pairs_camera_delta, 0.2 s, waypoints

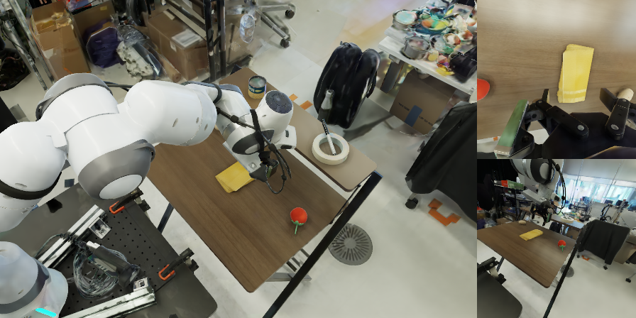R 44 16 1194, -15 44 88, -68 -70 23, 89. Camera 1094, 0 -59 -80

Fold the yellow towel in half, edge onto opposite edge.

done
